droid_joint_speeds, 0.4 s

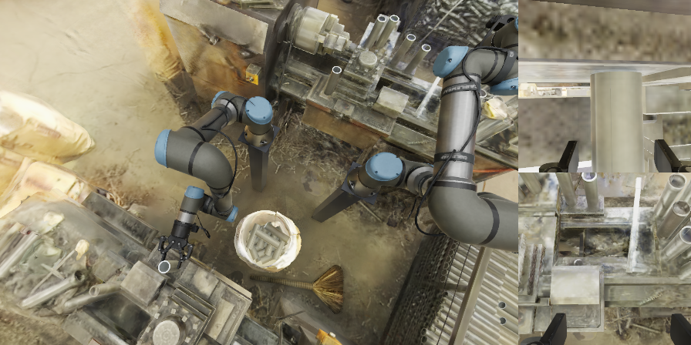R joints -73 -54 -112 -79 83 16, 370 -339 1333, 46 -1 -89, -1 -100 1, 88. L joints 98 -148 -112 69 94 179, -720 300 983, -96 -21 -19, 21 -98 0, 66. Camera -538 -6 2007, 30 16 -94, 47 -88 0

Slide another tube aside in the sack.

[0.00, 0.00, 0.00, 0.00, 0.00, 0.00, 0.00, -0.04, 0.45, -0.63, 0.16, 0.04, -0.01, 0.26]
